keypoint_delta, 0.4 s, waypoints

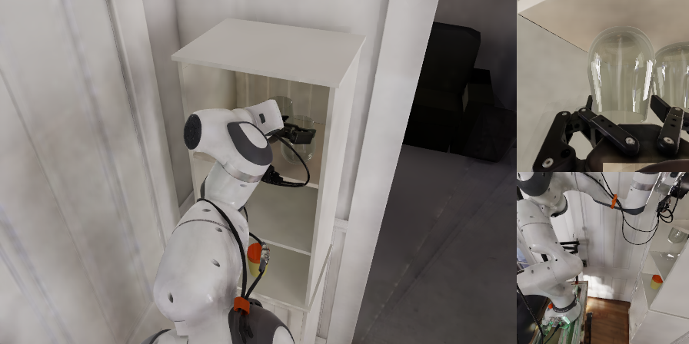R 107 532 882, 69 36 63, -68 1 73, 88. Camera 1124, 0 61 79, 100 0 0

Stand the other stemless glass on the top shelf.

R498500500503496497498493504
